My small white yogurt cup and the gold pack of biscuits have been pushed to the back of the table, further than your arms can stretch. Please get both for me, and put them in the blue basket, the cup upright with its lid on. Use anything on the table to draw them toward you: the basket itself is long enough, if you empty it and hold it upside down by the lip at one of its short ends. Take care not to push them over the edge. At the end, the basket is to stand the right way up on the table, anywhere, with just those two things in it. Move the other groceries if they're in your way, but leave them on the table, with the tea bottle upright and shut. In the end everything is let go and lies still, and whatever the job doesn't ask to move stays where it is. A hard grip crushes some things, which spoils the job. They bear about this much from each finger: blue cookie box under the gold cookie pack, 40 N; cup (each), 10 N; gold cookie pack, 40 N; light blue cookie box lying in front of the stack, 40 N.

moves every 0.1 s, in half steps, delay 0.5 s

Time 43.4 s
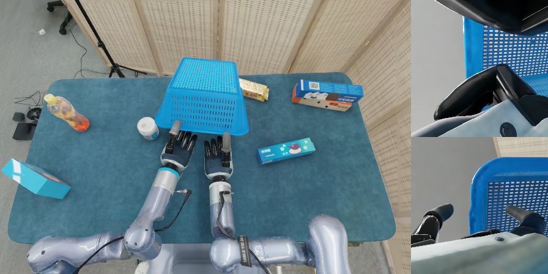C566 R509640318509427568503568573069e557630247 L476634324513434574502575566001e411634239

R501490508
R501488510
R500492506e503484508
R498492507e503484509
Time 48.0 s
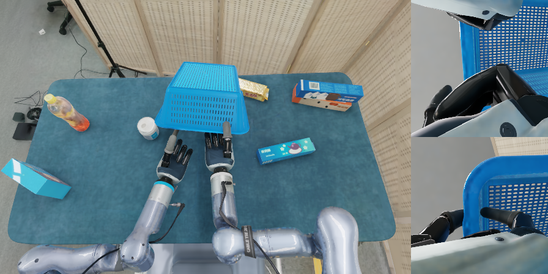C566 R509636322509428569502569572002e558623250 L472645316520436574498576565078e404634235

R534506530500508500500 L473520501497504516500
R535508532500510500500 L473520501497504516500
R545512541500512500500 L471522502499506520500
R553510547500514500500 L463528503498506524500
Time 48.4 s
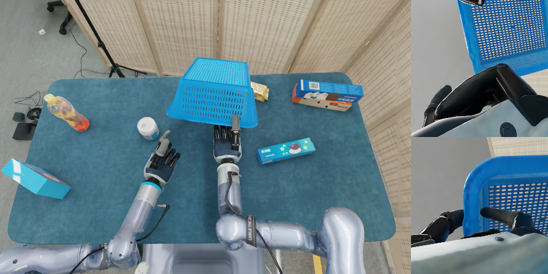C566 R517638330513428569509570571002e560622250 L465650317535442573488575565078e397629235

R532506531500508500500 L472520504497502516500
R527518528500508500500 L469522503498502518500
R530536536498508501500 L465528502498506524500
R529538534498508501500 L461528503498506524500
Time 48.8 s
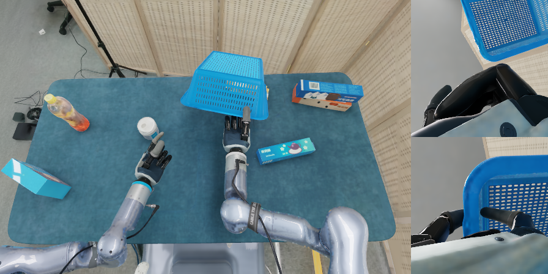C566 R528641339518428567517570570002e560622250 L459655317547449572480573565078e392623234

R514548522497504503500 L459528504496506525500
R501562515 L456534503496508529500
R494556508496498501500 L463526505498506524500
R494530483497496499500 L464528507499506526500
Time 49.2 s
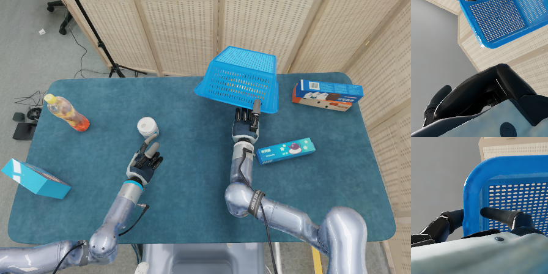C566 R535644345522428566521570568002e559622251 L454659318555456571473571565078e389619234

R499512462500494500500 L460536508497510533500
R507508449500494500500 L454540514496510536500
R513500447500494500500 L457538516496510536500
R516498439498492501500 L466532517497510533500
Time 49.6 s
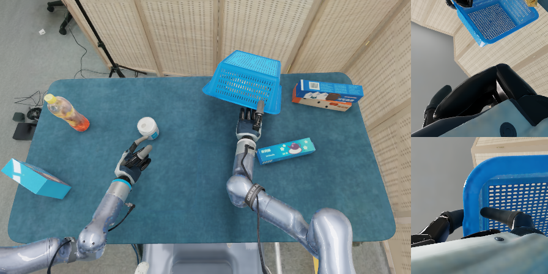C566 R539656350525431568523572566002e557626249 L445665318566470569462566565078e386612235

R523496434498488501500 L470530517497510529500
R524496443498490501500 L478524514497508522500
R523496441498490501500 L480526516497506522500
R519496434498488501500 L483526517499508526500
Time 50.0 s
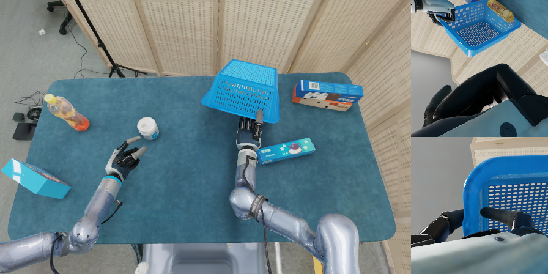C566 R539658340521431569519572567002e563628246 L438673320577490563452557567078e386608237

R519498440498490501500 L485524516497508522500
R518498438498490501500 L485526518497508522500
R516496433498490501500 L484528521497510527500
R514498440498492501500e542500451 L485526518497508522500
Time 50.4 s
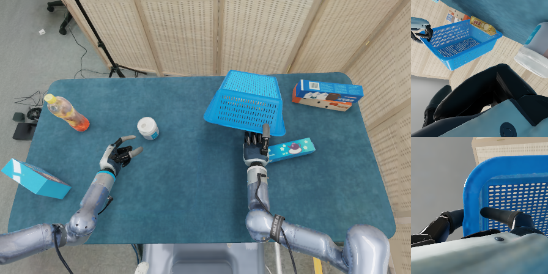C566 R542657328515432571513573567002e576627240 L433678324581506559446548569078e388605240

R513498440498492501500e539500448 L487526517497508522500
R512498432498490501500 L485530518496510525500
R510498439498492501500 L487524517497508522500
R512496438499492503500 L484528521499508526500
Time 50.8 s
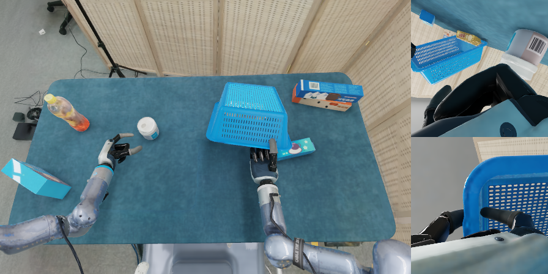C566 R545656314509433573508574567002e586625232 L429683327582522553443539572078e391604244

R512494432499490503500 L481536524496512531500
R508496457498494501500 L486524515497508520500
R503482503 L490518514498506518500
R500468530503500501500 L488524515497508522500
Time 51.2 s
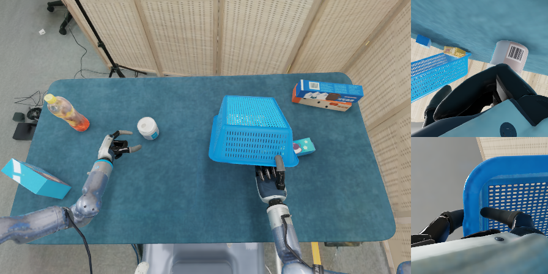C566 R547655303505433574504574567002e593624223 L427688330581535548442532575078e395604247

R497462533 L489522517499508520500
R495474521 L493516509500504511500
R497478514504498501500 L496512506498502507500
R498476511 L495510504498502507500
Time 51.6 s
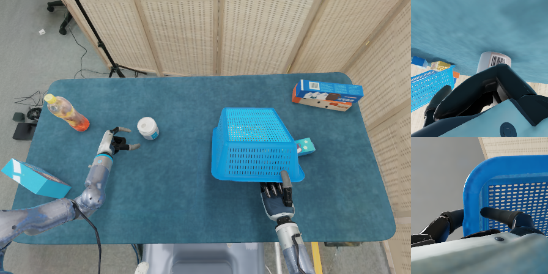C566 R549654294502435576500576565002e598620217 L423694334575551542442522578078e401605251

R498474511 L496508506500502506500
R497478510504500501500 L497508503500502506500
R498482507 L499508503498502505500
R498482507 L496506501498502505500
